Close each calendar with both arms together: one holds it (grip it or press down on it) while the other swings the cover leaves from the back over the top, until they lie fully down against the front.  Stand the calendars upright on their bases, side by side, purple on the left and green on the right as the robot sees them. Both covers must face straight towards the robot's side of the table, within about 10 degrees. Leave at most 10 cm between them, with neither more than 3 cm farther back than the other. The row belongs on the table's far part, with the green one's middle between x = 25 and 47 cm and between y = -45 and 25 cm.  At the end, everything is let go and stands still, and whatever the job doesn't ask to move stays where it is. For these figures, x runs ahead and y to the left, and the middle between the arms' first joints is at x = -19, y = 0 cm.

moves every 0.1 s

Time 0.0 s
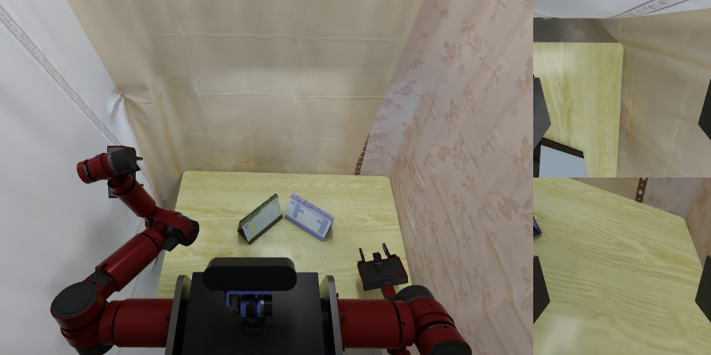C557 R599780350499537593596474512078e599748216 L391708391499584555499445584078e418710346

L503499504500503502500e500501500
L512497513502512509500e501504500
L525496524503524517500e501508499
L542499532503534523500e502511498
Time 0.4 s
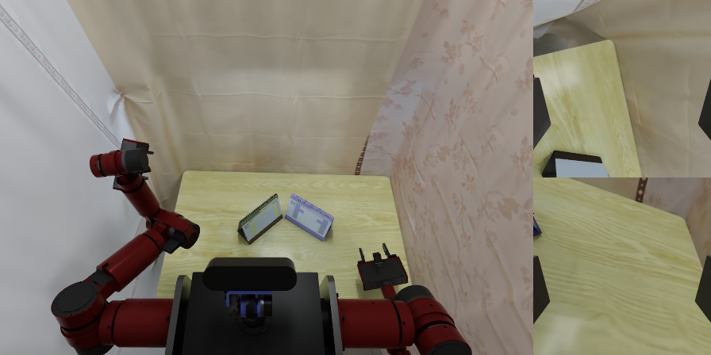C557 R599780350499537593596474512078e599748216 L397707397499582558523444579078e418712346

L560505534503542527500e503514497
L578515530502548528500e504516496
L592529521500552529500e505517495
L601543507498555528500e506518494
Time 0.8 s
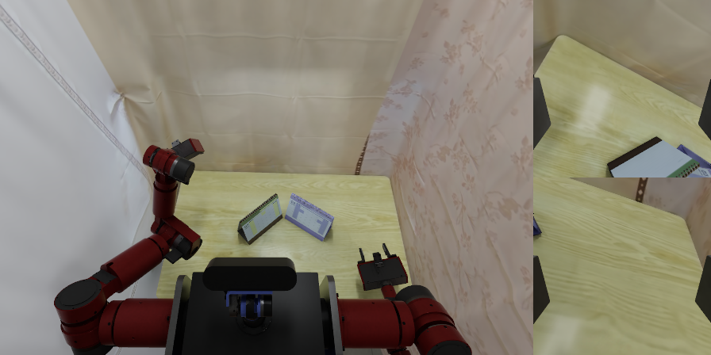C557 R599780350499537593596474512078e599748216 L437715411510581558593472522078e420719344

L602556489496555524500e506518493
L596565473495552520500e506518492
L583569461493548517500e506517492
L567566454492541514500e506514492
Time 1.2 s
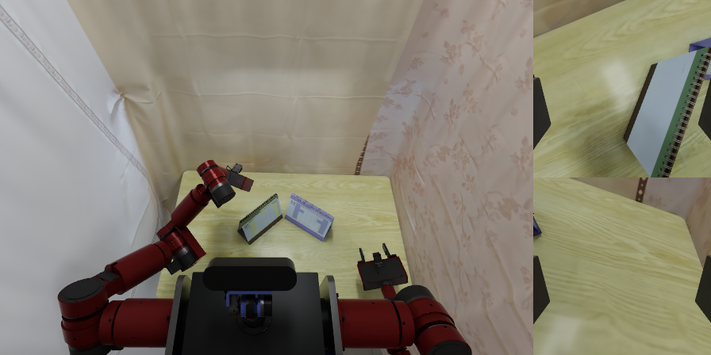C557 R599780350499537593596474512078e599748216 L477742397524590537585498448078e423726342

L551556455493533510500e506512493
L534543463494524506500e504510494
L517525477496513503500e502506497
L505509492499505501500e501502499
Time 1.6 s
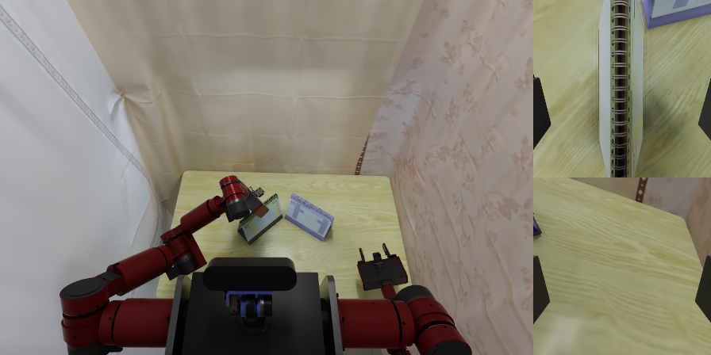C557 R599780350499537593596474512078e599748216 L490757385526594523566500425078e425729340

L501502499
hold
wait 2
L500505501500499500495
L501510502500499500495
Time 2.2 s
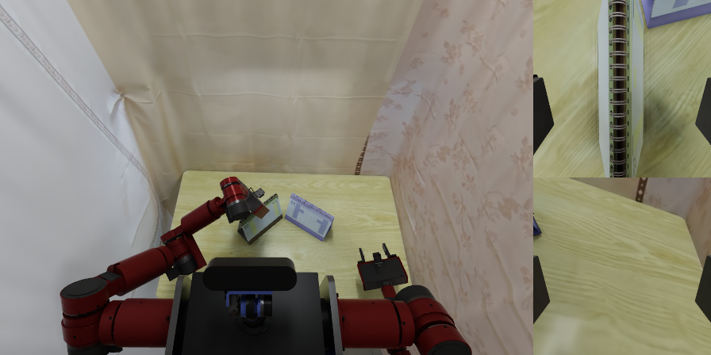C557 R599780350499537593596474512078e599748216 L490758384526594523566500424074e424730339

L501513501499500500492
L501513501499500501492
L501512502500500501492
L501512501500500500492
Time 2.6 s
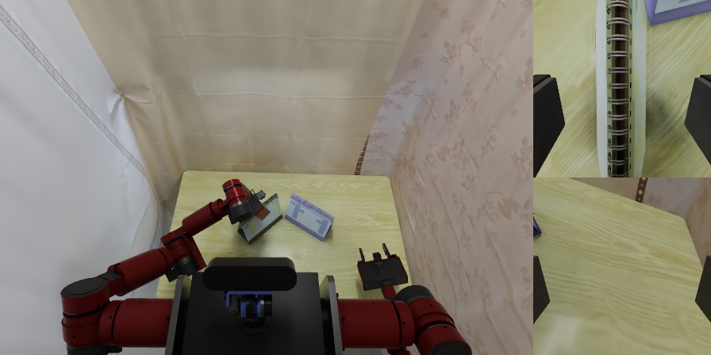C557 R599780350499537593596474512078e599748216 L491764385526594523566500425061e424732339

L500512501500500500492
L500512502500500500492e495503501
L501513502500500500492
L500512502500500501492
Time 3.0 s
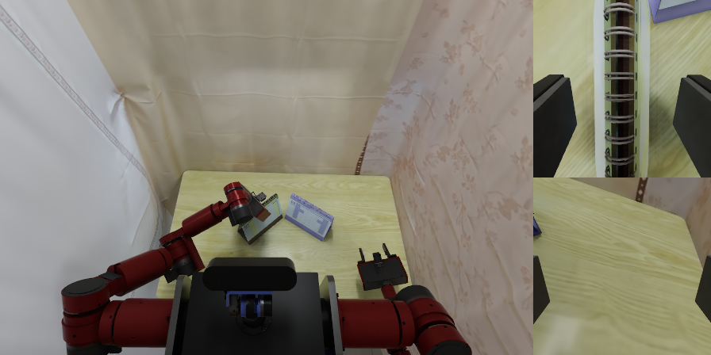C557 R599780350499537593596474512078e599748216 L491769386526594523566500425049e422734338

L500507500500500500492
L500502500500500500492
L500501500500500500492
L500500500500500500492
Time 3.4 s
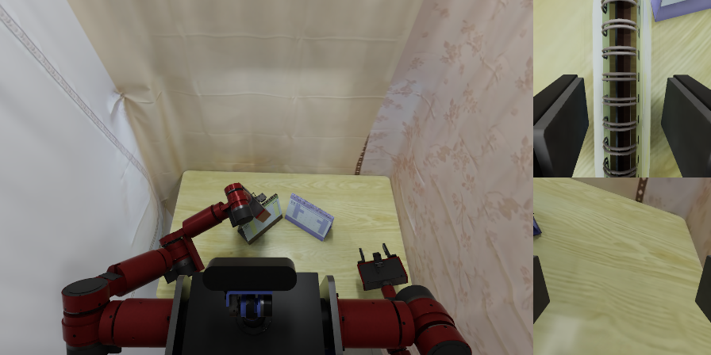C557 R599780350499537593596474512078e599748216 L492770386526594523566500424036e422734338

L500500500500500500492
L500500500500500500492
L500500500500500500492
L500500500500500500492
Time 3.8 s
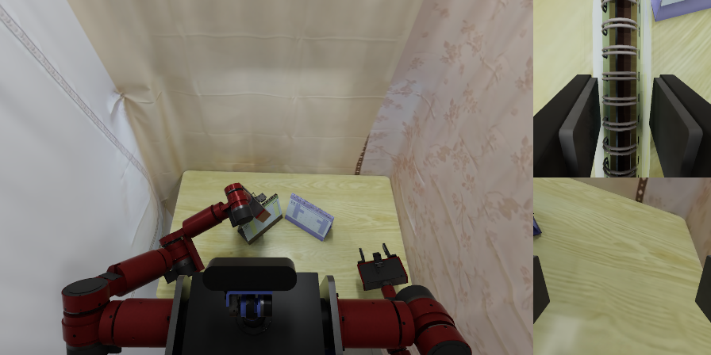C557 R599780350499537593596474512078e599748216 L491770386526594523566500424025e422734338

L500500500500500500492
L500500500500500500492
L500500500500500500492
L500500500500500500495
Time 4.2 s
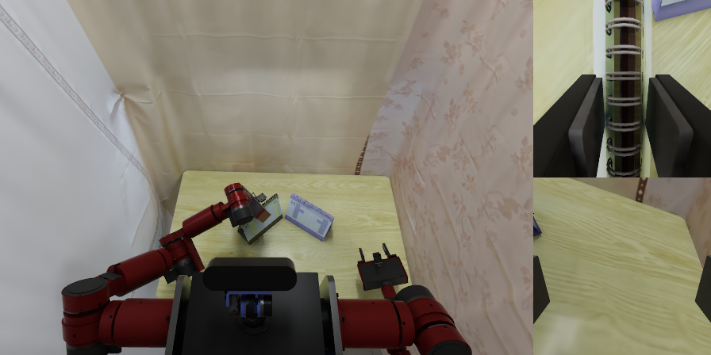C557 R599780350499537593596474512078e599748216 L491770386526594523566500424021e422734338

L500500500500500500506
L500495500
L500490500
L498493496500504500500
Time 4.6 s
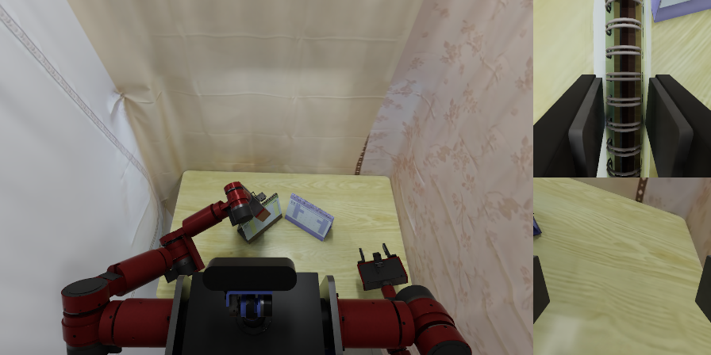C557 R599780350499537593596474512078e599748216 L491769386526594523565500424021e423733338

L495498491500507500500
L494500489500508500500
L495500489500508500500
L494501489500508500500
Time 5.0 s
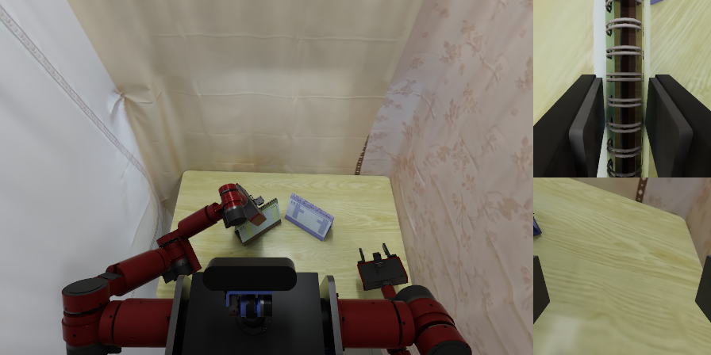C557 R599780350499537593596474512078e599748216 L489768381529594519555500416021e419736338

L494501489500508500500
L494501489500508500500e498509495
L494500489500508500500e499509494
L496500488500508499500
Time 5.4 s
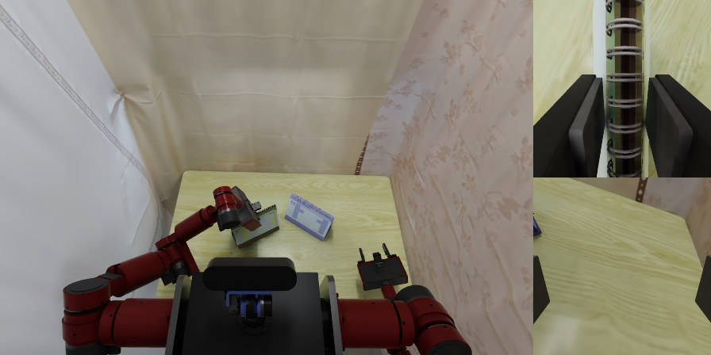C557 R599780350499537593596474512078e599748216 L487768376531594515543500410021e417739337

L495501489500508500500
L494501490500508500500
L494500490500508500500
L494501489500508500500e500507494
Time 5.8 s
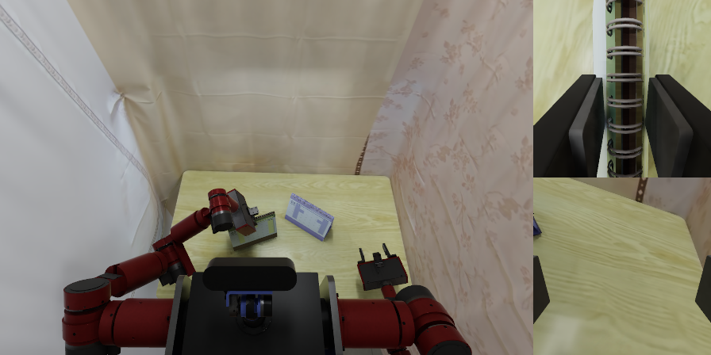C557 R599780350499537593596474512078e599748216 L484768371533594511532500405021e415742337

L495500489500508500500e502508493
L496500488499508500500
L495500489500508500500
L494501489500508500500
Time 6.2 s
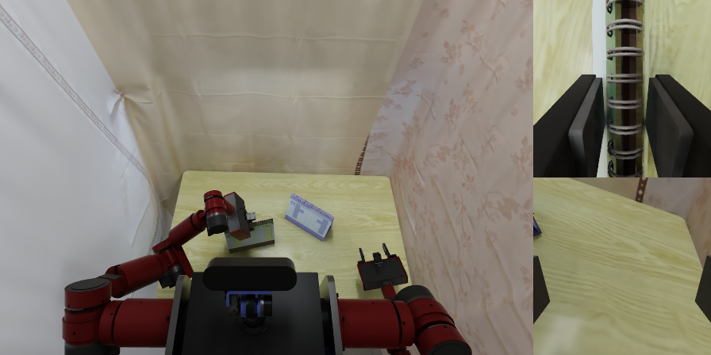C557 R599780350499537593596474512078e599748216 L482768366534594507519500402021e414744335

L494501489500508500500
L494500489500508500500e502507494
L494500489500508500500e503507493
L497500488499508499500
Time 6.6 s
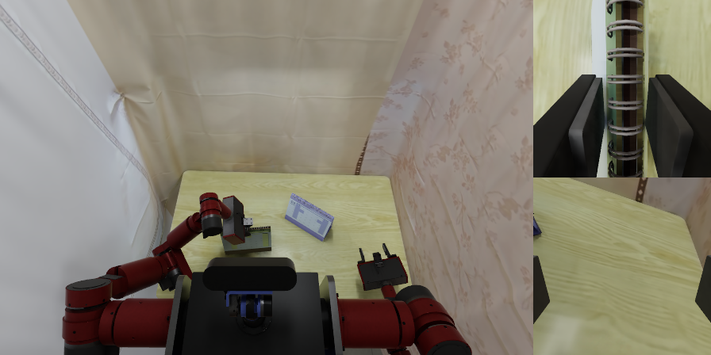C557 R599780350499537593596474512078e599748216 L479768361534594502506500400021e413747333

L495501489500508500500
L494500489500507500500
L494500489500508500500
L495501489500508500500e502506494
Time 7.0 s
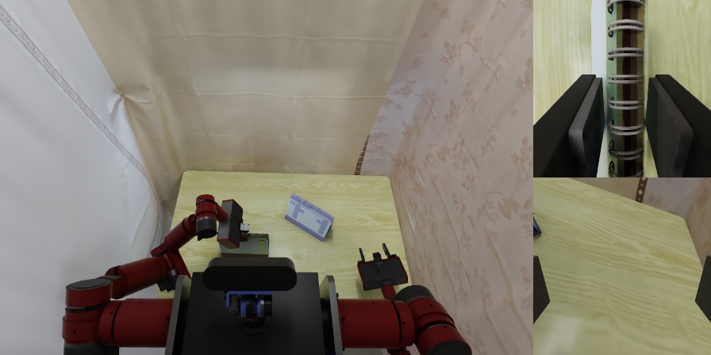C557 R599780350499537593596474512078e599748216 L477768356534594498494500400021e412748333

L495501489500508500500e504506493
L496500488500508500500
L495500489500508500500
L497502494500504500500
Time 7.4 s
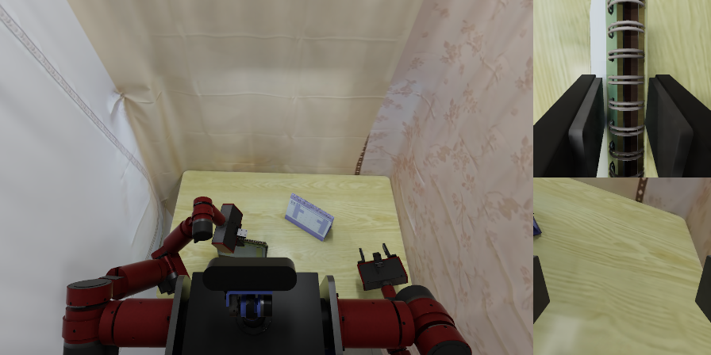C557 R599780350499537593596474512078e599748216 L475768352534594494482500402021e412750331

L499505499
L499504500500500500514e503504495
L499501500500500500514e504503496
hold
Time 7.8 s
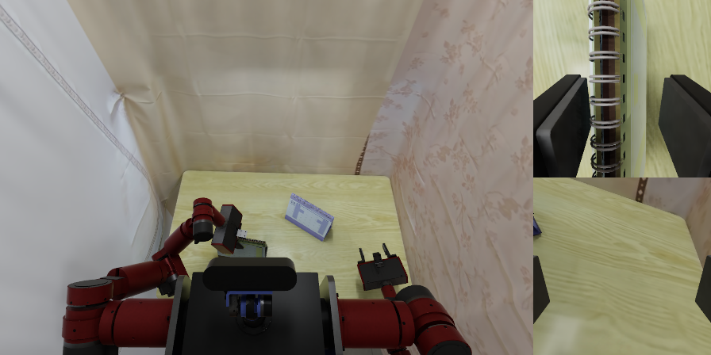C557 R599780350499537593596474512078e599748216 L474769352534594494482500402035e412751330

hold
hold
hold
L500495500500500500511
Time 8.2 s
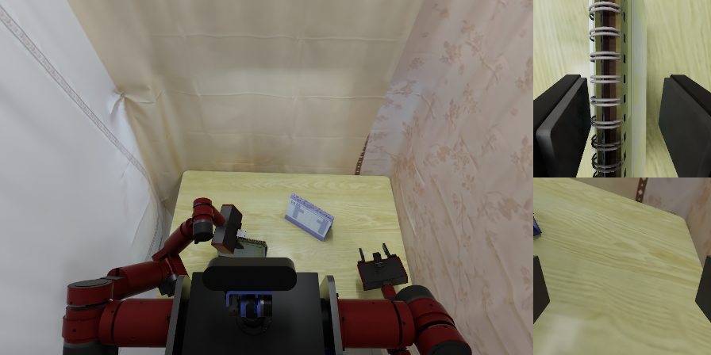C557 R599780350499537593596474512078e599748216 L474769352533594494482500402039e413751330

L500489500500500500511
L501486500500500500513
L501486500500500500510
L501487501500500499513
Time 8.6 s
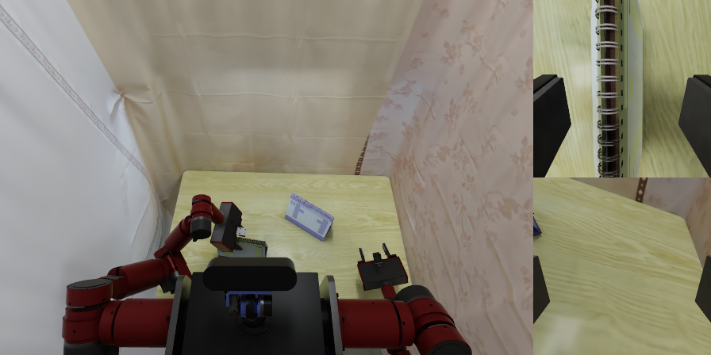C557 R599780350499537593596474512078e599748216 L474763352533594494482500402061e415748331

L501487501500500499511
L500486500500500500513
L501486500500501500510
L501492501
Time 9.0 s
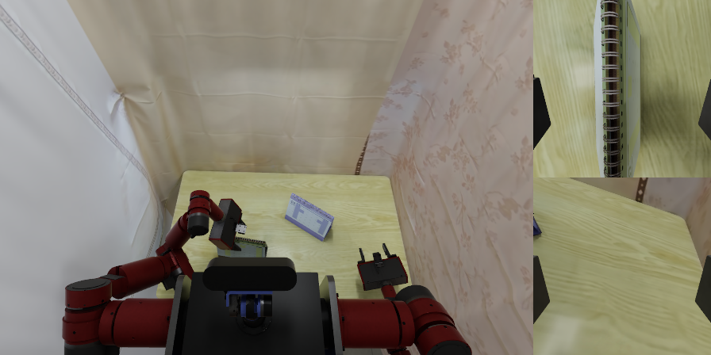C557 R599780350499537593596474512078e599748216 L474758352534594493482500402078e417745333

L500498501
hold
hold
L500500501499498500500e500500500
L499500504497494499500e499500500
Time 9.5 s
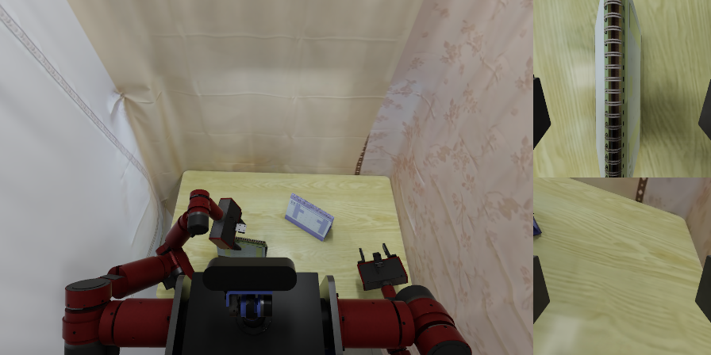C557 R599780350499537593596474512078e599748216 L474758352534594493484498401078e417744333

L498499509493488498500e498499501
L497499513488482498500e497498502
L496499517485478497500e496498503
L495498520482474496500e495498503
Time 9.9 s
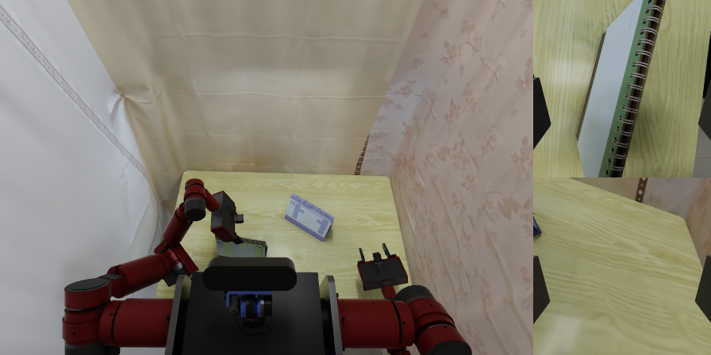C557 R599780350499537593596474512078e599748216 L473757358541590486513479403078e416744334

L494497521479471495500e494498503
L494496523476469494500e494498502
L494495524473468493500e495497502
L494492524471467492500e495497502
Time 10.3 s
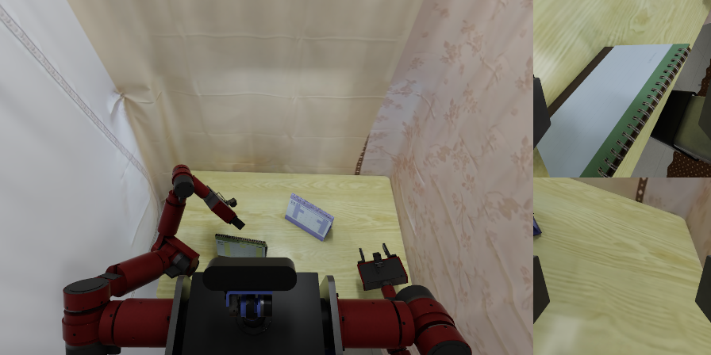C557 R599780350499537593596474512078e599748216 L471755368559577477550443435078e414743335

L493490524469468491500e495497502
L493489524467469489500e496497502
L493487525466471488500e497497501
L493485524466474487500e498496502
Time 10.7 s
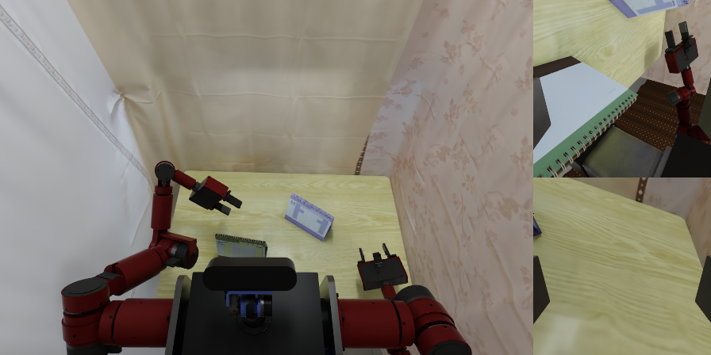C557 R599780350499537593596474512078e599748216 L468750379582552475554416499078e412741336

L493484523467477487500e498496501
L493484522469480487500e499497501
L493484521471483486500e500497500
L492485518473486486500e500497500
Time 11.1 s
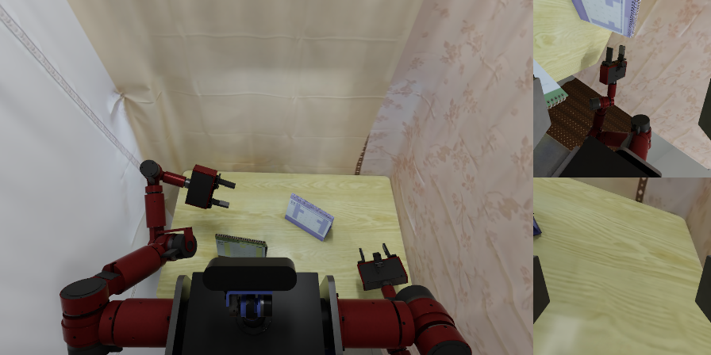C557 R599780350499537593596474512078e599748216 L465743388596524483529420552077e412740336

L492486515477489488500e500498500
L494489513482492490500e500498500
L496492510487495492500e501498500
L497495505492497496500e501499500
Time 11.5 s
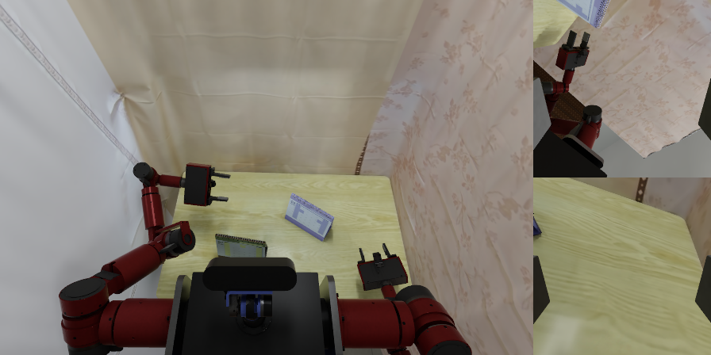C557 R599780350499537593596474512078e599748216 L463739393599508490513431572077e412739336

L499498502497499499500e501500500
hold
hold
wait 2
R497500502500499501500e502502502
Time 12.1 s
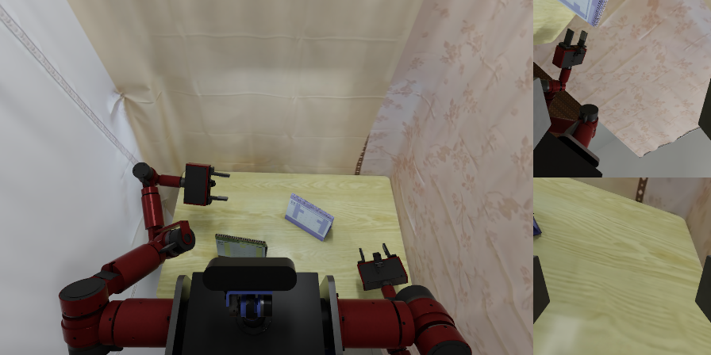C557 R599781350498537593596474512078e600748217 L463738393599506490512433573077e412739336

R488500507500497505500e508506506
R477500512501495510500e516510512
R468501516500493514500e522514518
R461504516498490515500e526516524
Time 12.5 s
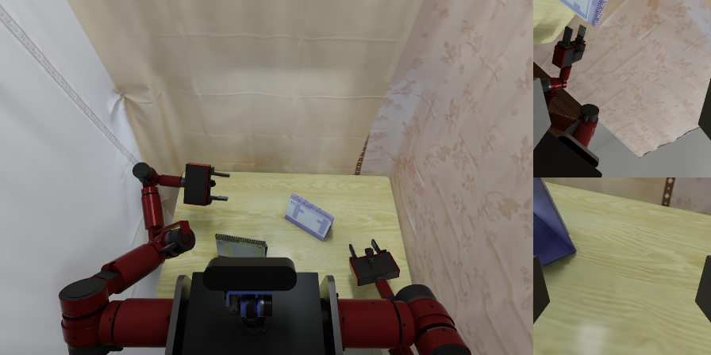C557 R590781354487536592598488518078e605752221 L463738393599506490512433574077e412739336

R456504514497488515500e529515527
R456507509495488514500e530513529
R459510505494488513500e529510529
R464512501493489511500e527507527
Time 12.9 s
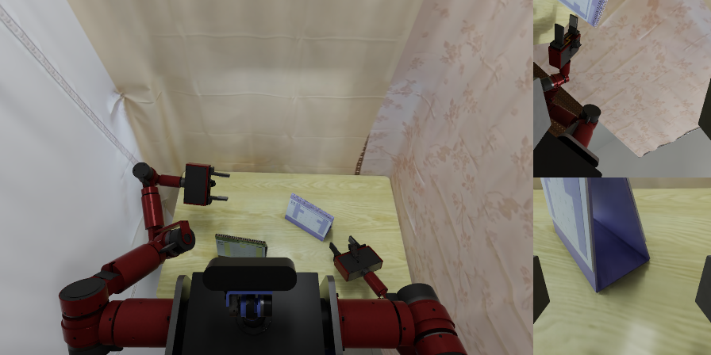C557 R569786358460538584592516537078e618757234 L463738393599506490512433574077e412739336

R472512498493491507500e523504524
R480511496494493504500e517502518
R489506497496496502500e510501511
R497502500e504501504
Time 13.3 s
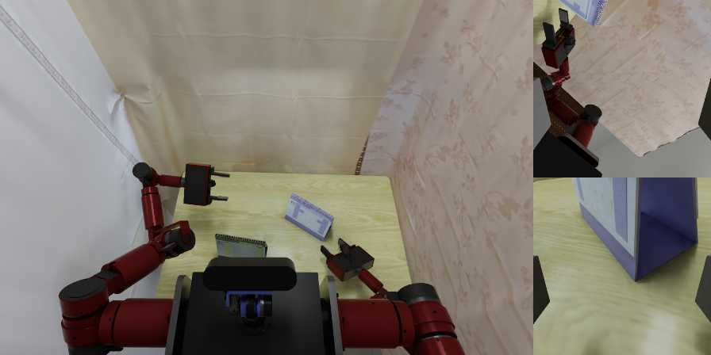C557 R561790357451541577587524543078e625758241 L463738393599506490512433574077e412739336

hold
hold
hold
hold
R498502504500498500478
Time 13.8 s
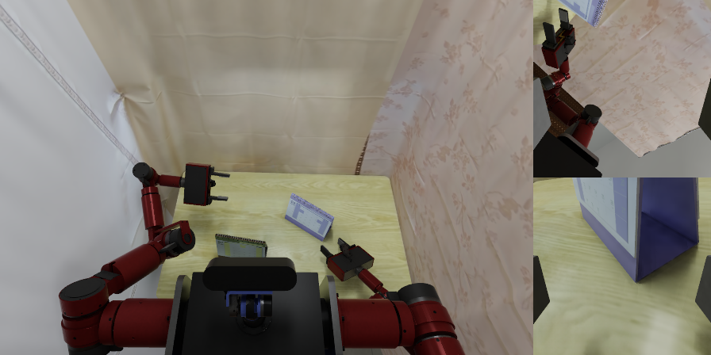C557 R561790357450541576587525543070e626759242 L463738393599506490512433574077e412739336

R497505509500497500478
R498505512500497500486
R497504512500497500491e515501521
R497504511501497500489
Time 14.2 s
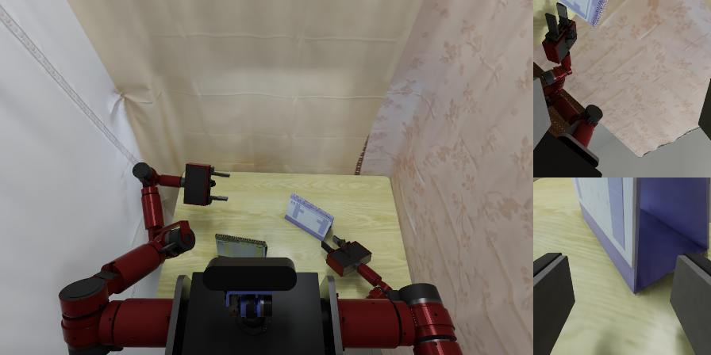C557 R560792362447541574585525547048e630760250 L463738393599506490512433574077e412739336

R498505511501497499491
R497505511500498500491
R496504511500498500493
R495503511
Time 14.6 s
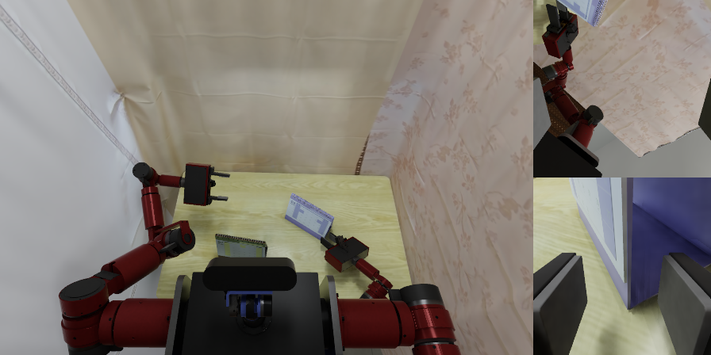C557 R558794366445541572583525550037e632761256 L463738393599506490512433574077e412739336

R494502511
R495501506
R496501505500500501495
R495502507500500500495e500502510
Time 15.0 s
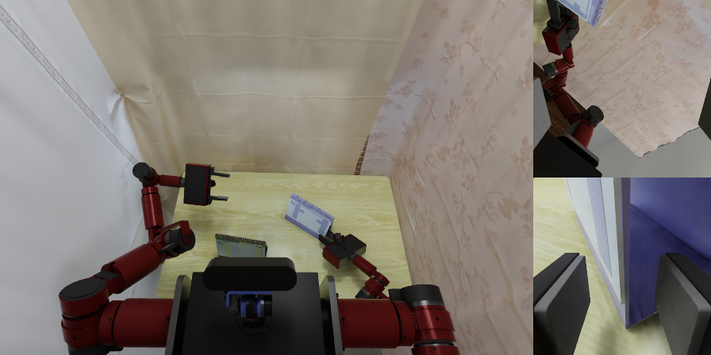C557 R557795369444541572583525550034e631762260 L463738393599506490512433574077e412739336

R495501506
R498500503500499500467
R499500501500499501467
R500500500500500500485
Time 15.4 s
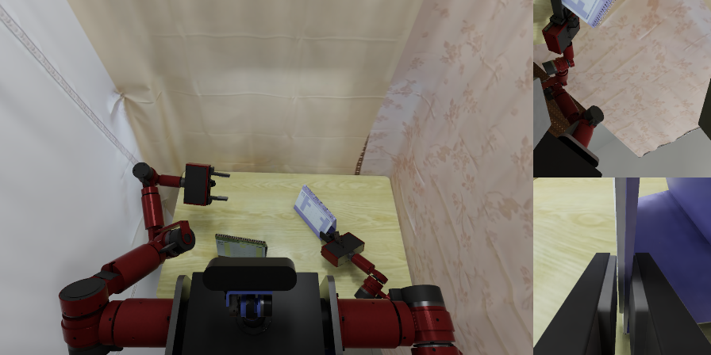C557 R555795371443541572582525551005e632762262 L463738393599506490512433574077e412739336

hold
hold
hold
hold
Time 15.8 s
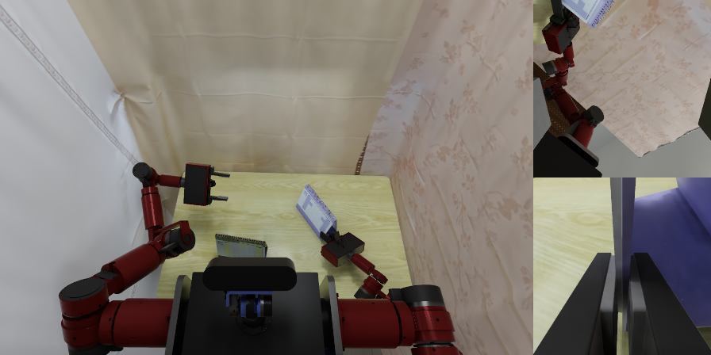C557 R555795371444541572583525550004e632762262 L463738393599506490512433574077e412739336

R500494500
R500488500
R500486500
R500486500
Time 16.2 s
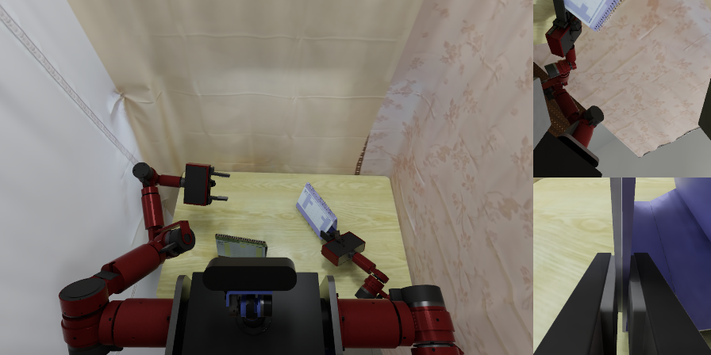C557 R555792370444541572583526550004e633762263 L463738393599506490512433574077e412739336

R500500500
R500500500500500500497
hold
hold
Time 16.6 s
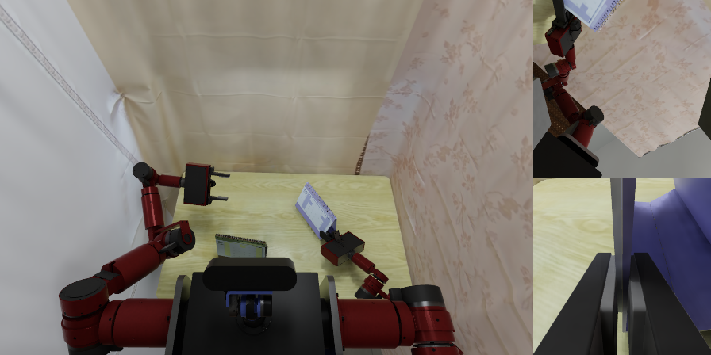C557 R554792370443541572582526550004e632762263 L463738393599506490512433574077e412739336

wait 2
R500498501e500500501
R499494505502501502497e499501502
R499487511504502504497e497502504
R499481516504502506497e496503506
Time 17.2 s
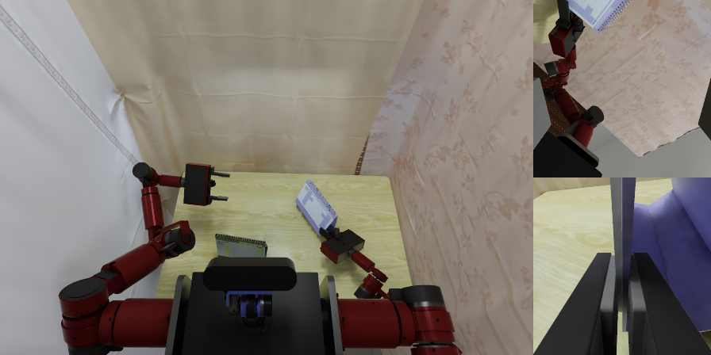C557 R554788374443536574582528550004e631763264 L463738393599506490512433574077e412739336

R498474520506502508497e495504509
R497468522507502509497e494505510
R496463523508501511497e493505512
R495458523509501513497e492505514
